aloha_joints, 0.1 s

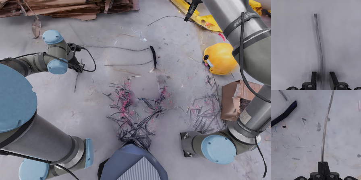R joints -80 -123 -58 -91 90 -49, 733 -381 251, 0 0 -100, 86 -50 0, 3. L joints -80 -111 -116 -44 91 22, 532 338 13, 0 0 -100, -22 -98 0, 24. Camera 115 17 758, 32 -8 -94, -8 -100 6
[-1.399, -1.941, -2.023, -0.764, 1.590, 0.382, 0.28, -1.389, -2.152, -1.006, -1.580, 1.562, -0.863, 0.04]

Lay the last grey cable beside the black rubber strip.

[-1.399, -1.941, -2.025, -0.764, 1.590, 0.383, 0.27, -1.389, -2.152, -1.006, -1.580, 1.562, -0.863, 0.00]
